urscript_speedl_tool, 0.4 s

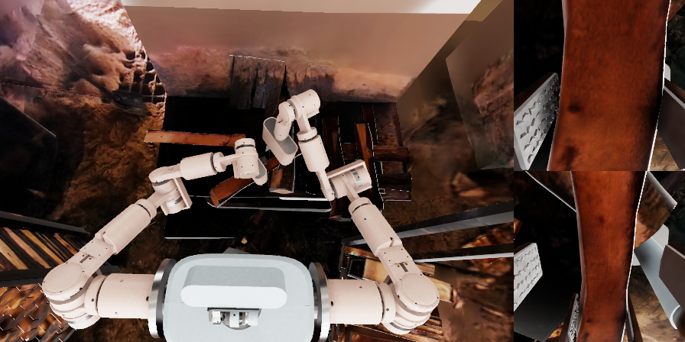R 76 995 394, -4 100 -2, 55 0 -84, 82. L 1 1046 344, 9 99 6, 54 0 -84, 59. Camera 1238, 1 95 32, 100 -1 0

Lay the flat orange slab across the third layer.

speedl(in_tool([-0.001, 0.002, 0.031, 0.00, 0.00, 0.00]), a=5) # right
rq_move(0) # right
speedl(in_tool([0.000, 0.000, 0.000, 0.00, 0.00, 0.00]), a=5) # left
rq_move(197) # left
